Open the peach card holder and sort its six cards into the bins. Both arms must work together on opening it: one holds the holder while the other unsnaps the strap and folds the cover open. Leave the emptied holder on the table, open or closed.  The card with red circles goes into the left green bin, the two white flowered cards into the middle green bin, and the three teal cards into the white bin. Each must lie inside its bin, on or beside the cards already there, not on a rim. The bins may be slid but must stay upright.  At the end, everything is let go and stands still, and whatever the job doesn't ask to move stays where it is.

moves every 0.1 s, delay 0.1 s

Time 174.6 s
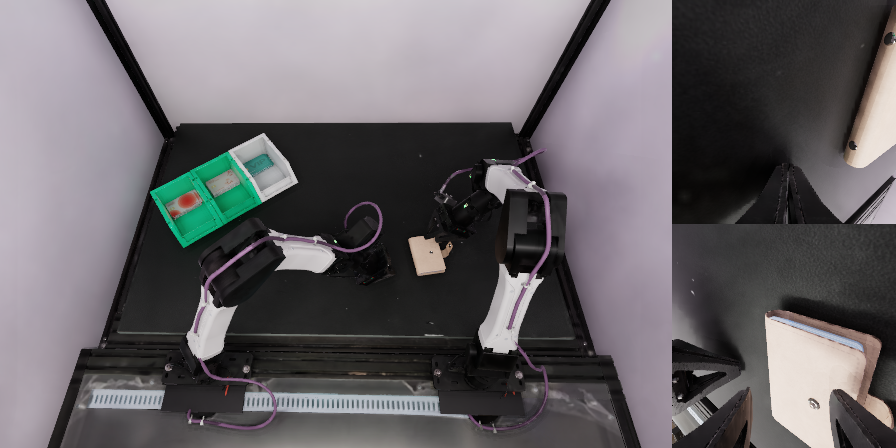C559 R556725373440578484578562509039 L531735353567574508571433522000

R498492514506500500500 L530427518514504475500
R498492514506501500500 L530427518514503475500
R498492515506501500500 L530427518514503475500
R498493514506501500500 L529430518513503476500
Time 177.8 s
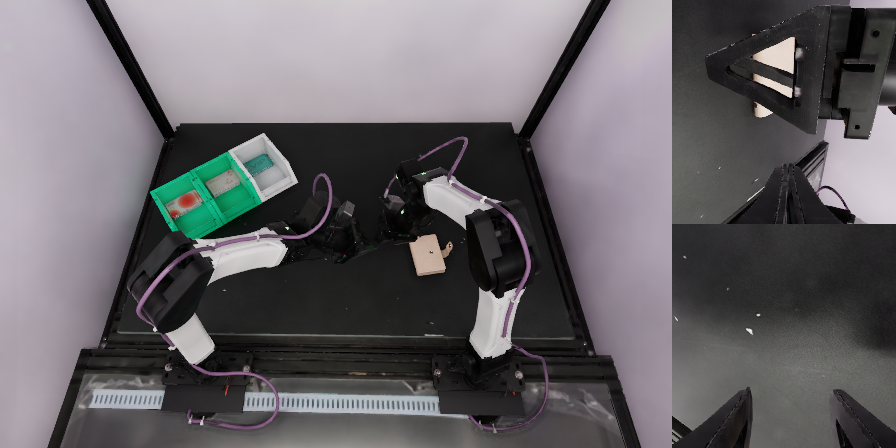C559 R526725371457590490589544515039 L519706357584553513552415510000

R549497507501501491500
R553498507501499491500
R551501505501497491500
R547504504501497492500
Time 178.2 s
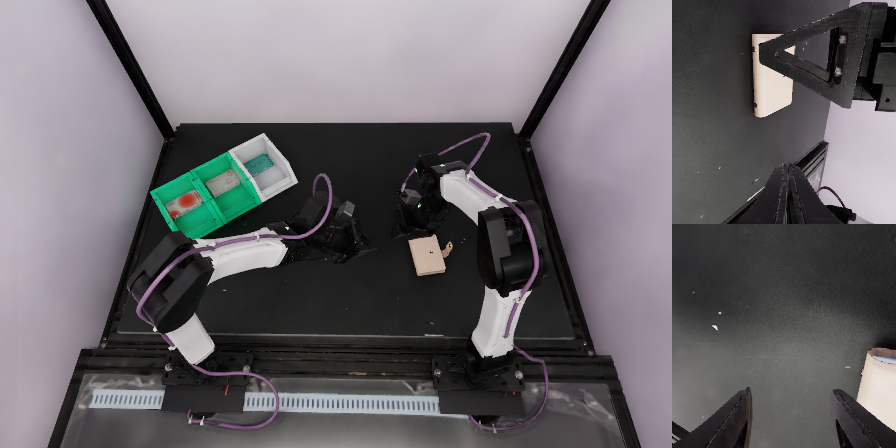C559 R539723374460591493591540511039 L519706357584553513552415510000

R544506503501497492500
R538507502501496492500
R529507501501496493500
R526509500500496494500
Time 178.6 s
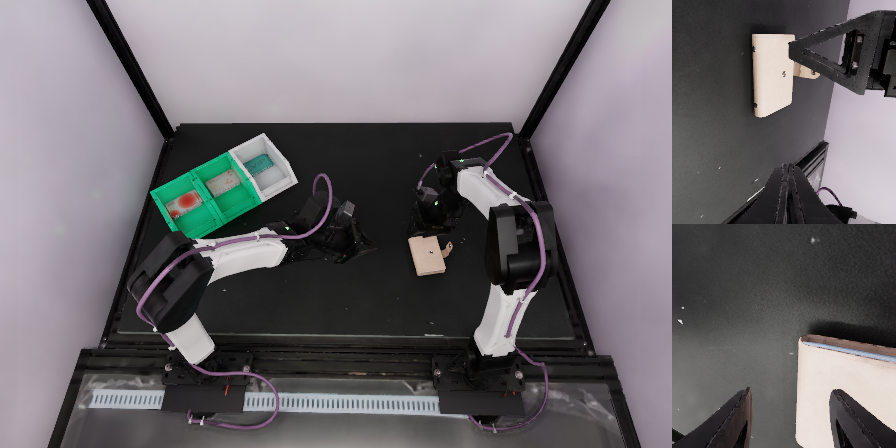C559 R548723375463593494592538512039 L519706357584553513552415510000

R524512500500497495500
R523513500499498495500
R520513499499498495500
R517515498498498495500
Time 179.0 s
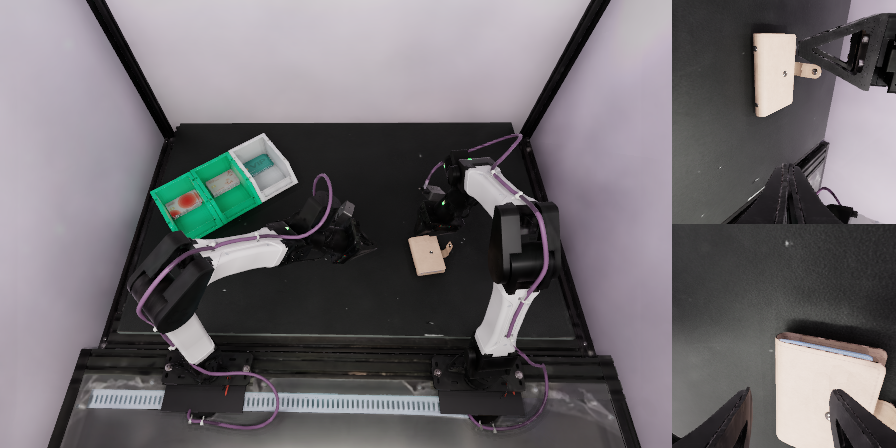C559 R552723376463593495592538513039 L519706357584553513552415511000

R517517498498498495500
R518519497497498495500
R519521497497499495500
R519522496497499494500
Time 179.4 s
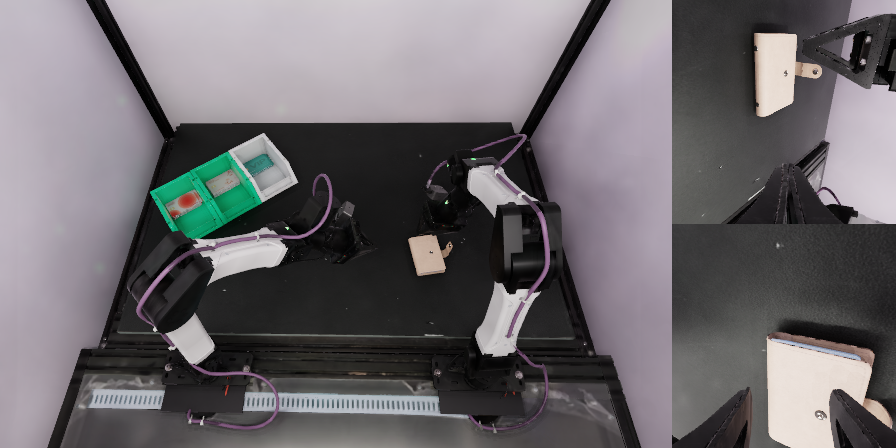C559 R553723376463593496592538514039 L519706357584553513552415511000

R516522495496499494500
R514522494496498495500
R513522494496498495500
R512522494495499495500
